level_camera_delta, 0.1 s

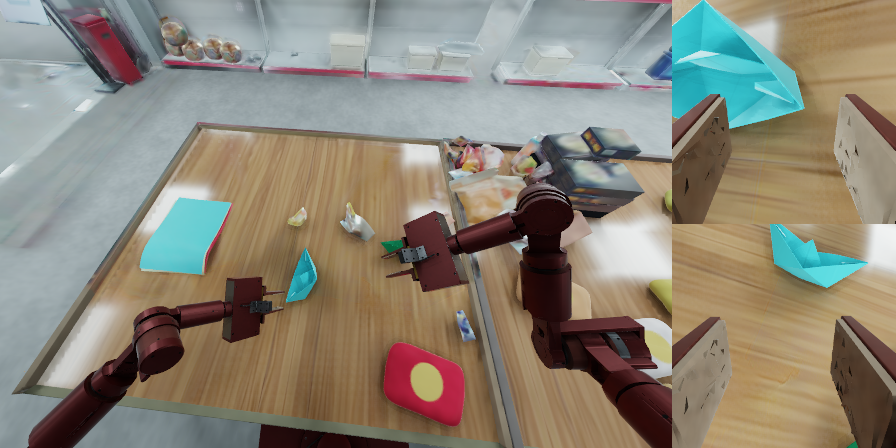R 132 493 195, -65 76 2, -16 -15 98, 36. L -156 664 157, 64 70 31, -1 41 -91, 37. Base. Head 0 58. Camera 744, 1 85 53, 100 -1 0

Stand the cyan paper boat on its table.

R500500500500500500499 L505505501500500500499 E500500
